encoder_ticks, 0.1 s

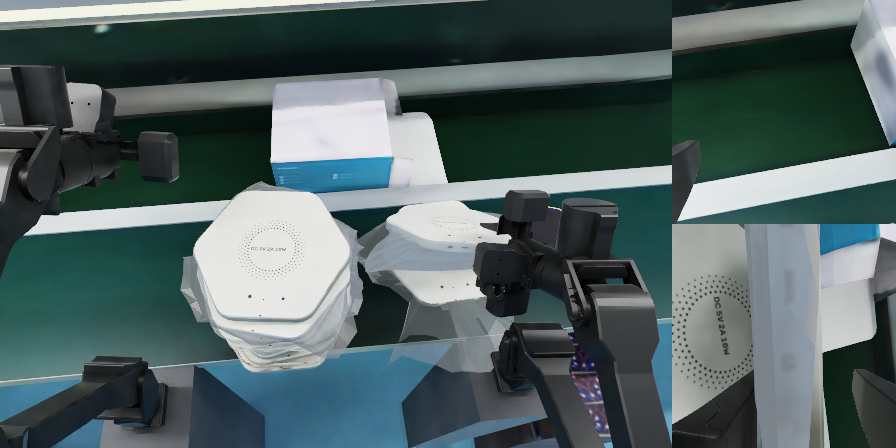R joints -4 20 29 -51 -20 -86, 179 -262 157, 73 28 -63, 68 -13 73, 38. L joints -7 63 70 -49 2 3, 312 260 284, 74 -13 -67, -18 -98 -1, 86. Camera -124 2 764, 50 -4 -86, -9 -100 0
2000,2273,2383,1463,1826,1074,38,1966,2767,2844,1495,2069,2078,86

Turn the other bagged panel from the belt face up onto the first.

2111,2283,2377,1487,1909,1091,74,1950,2751,2834,1482,2078,2088,86
